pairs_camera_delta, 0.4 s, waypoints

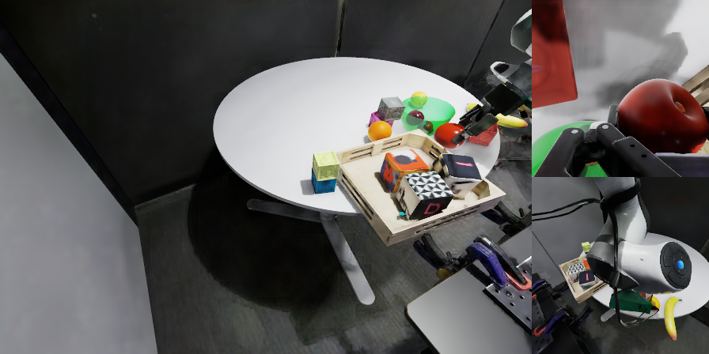R 548 -116 751, -52 61 59, -44 40 -80, 75. Camera 546, -8 -70 -71

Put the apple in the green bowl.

position x=+37 y=-71 z=-54 rotation rx=+0.3 ry=+2.8 rz=-4.4 grip=-40
